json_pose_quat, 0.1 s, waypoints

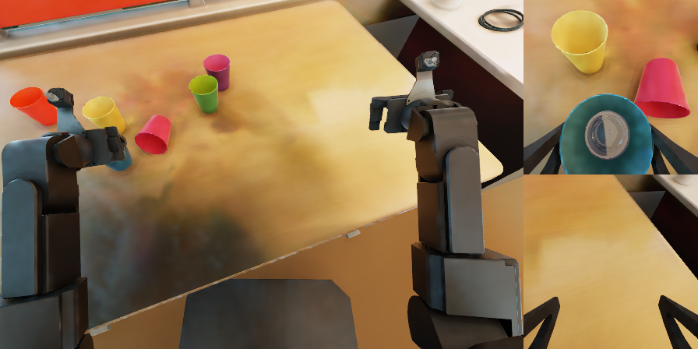R 604 -271 134, 84 -8 -54, -1 -99 14, 99. L 521 372 95, 68 11 -72, 17 -99 1, 76. Base. Camera 217 25 508, 49 0 -87, 1 -100 0
{"right": {"position": [0.604, -0.271, 0.134], "rotation": [0.064, 0.877, 0.029, 0.476], "gripper": 0.099}, "left": {"position": [0.521, 0.372, 0.095], "rotation": [0.027, -0.924, -0.082, -0.372], "gripper": 0.076}, "base": [0.000, 0.000, 0.000]}

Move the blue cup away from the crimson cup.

{"right": {"position": [0.604, -0.271, 0.133], "rotation": [0.061, 0.880, 0.027, 0.470]}, "left": {"position": [0.507, 0.427, 0.110], "rotation": [0.050, -0.912, -0.130, -0.385], "gripper": 0.070}}
